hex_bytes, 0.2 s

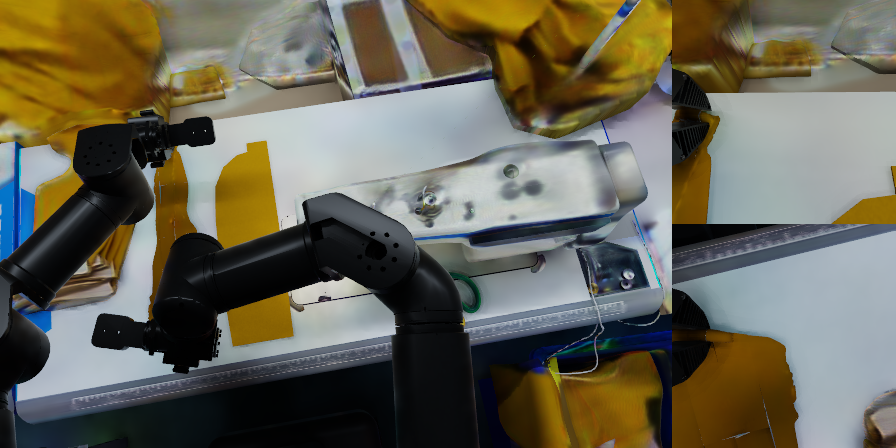R -263 939 61, -22 98 2, 10 0 100, 9. L -345 939 467, -8 88 46, 13 47 -87, 9. Camera 955, 0 96 29, 100 0 0

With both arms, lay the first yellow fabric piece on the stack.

8558077617F68397F9FFF7CB7A676181B7F47E7FFF
